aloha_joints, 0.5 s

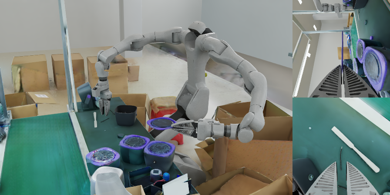R joints 3 -16 -108 -46 80 -74 21, 584 -179 54, 0 -1 -100, 57 -82 1, 27. L joints 130 55 -36 -65 72 -62 59, 373 492 220, 87 -49 0, 0 0 -100, 5. Camera 944 1695 858, -31 -89 -34, -94 33 0
[2.271, 0.955, -0.624, -1.143, 1.259, -1.084, 1.026, 0.04, 0.050, -0.287, -1.893, -0.806, 1.393, -1.284, 0.358, 0.23]

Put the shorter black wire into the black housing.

[2.271, 0.955, -0.624, -1.143, 1.259, -1.084, 1.026, 0.00, 0.031, -0.283, -1.893, -0.794, 1.394, -1.260, 0.356, 0.20]
